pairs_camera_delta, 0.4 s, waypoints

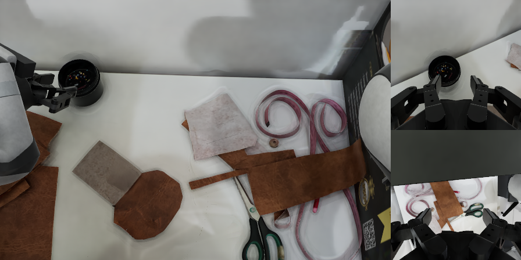R 275 30 624, -2 43 90, -14 89 -43, 85. L -267 -87 858, 40 -20 90, 85 45 -27, 50. Camera 882, 0 -42 -91

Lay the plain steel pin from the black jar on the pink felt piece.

L: position x=-5 y=-27 z=+34 rotation rx=+5.9 ry=-0.2 rz=+0.2
